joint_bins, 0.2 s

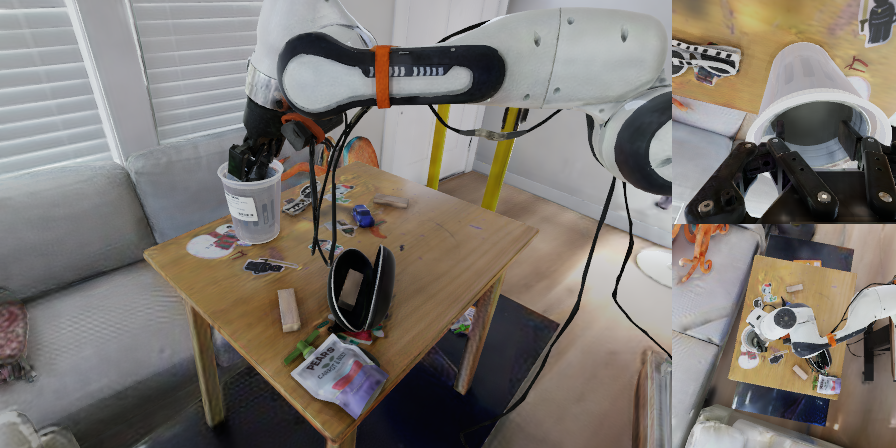R joints 0 45 18 -51 -15 115 6, 836 137 116, 36 5 -93, -16 99 0, 57. Camera 335 586 436, 48 -70 -53, -82 -57 1

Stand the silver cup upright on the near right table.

128 129 128 129 128 128 128 164
